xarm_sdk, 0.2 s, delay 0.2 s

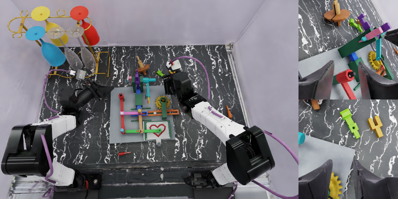R 446 -119 118, 81 25 -54, 31 -95 2, 34. L 425 175 129, 74 -66 -13, -44 -61 66, 40. Camera 73 -3 839, 37 -2 -93, -2 -100 1
right.set_servo_cartesian([446.2, -119.5, 118.0, 177.7, -57.4, 19.8])
right.set_gripper_position(319)
left.set_servo_cartesian([424.7, 175.1, 129.4, 101.0, -47.7, 39.8])
left.set_gripper_position(371)

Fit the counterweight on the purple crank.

right.set_servo_cartesian([479.4, -164.5, 109.2, 177.5, -62.5, 29.5])
right.set_gripper_position(325)
left.set_servo_cartesian([424.8, 175.1, 129.4, 101.0, -47.8, 39.9])
left.set_gripper_position(377)
